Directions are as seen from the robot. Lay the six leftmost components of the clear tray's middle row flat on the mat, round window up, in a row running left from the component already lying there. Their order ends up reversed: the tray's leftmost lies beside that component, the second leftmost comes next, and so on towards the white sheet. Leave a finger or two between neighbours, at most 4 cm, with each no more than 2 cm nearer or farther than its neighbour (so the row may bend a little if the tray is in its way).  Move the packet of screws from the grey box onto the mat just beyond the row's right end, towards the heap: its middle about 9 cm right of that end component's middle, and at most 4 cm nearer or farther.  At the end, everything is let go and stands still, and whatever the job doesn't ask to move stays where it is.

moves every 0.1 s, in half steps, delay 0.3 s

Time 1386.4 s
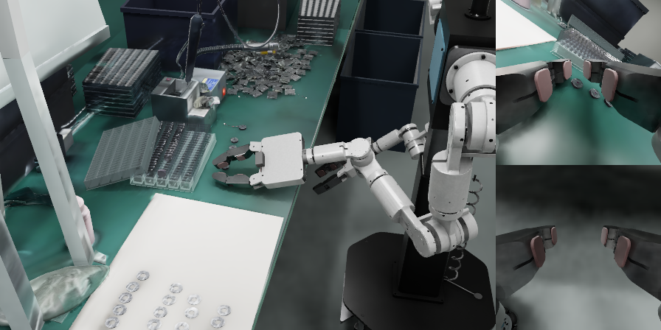C536 R576900771427567515520499598101e710772723 L477788636406531516500453588032e620781551 E500528

L500474498488500500510
L498480500494500501500
L498482500494502499519
L498476498487502496520
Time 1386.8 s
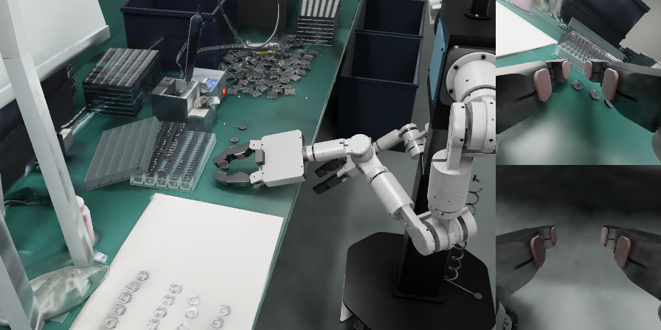C536 R576900771427567515520499598101e710772723 L477785635406532514500458591037e619781553 E500528

L496470501487502496500
L494466501489502496500
L496478501493502497500
L496480501493502497531
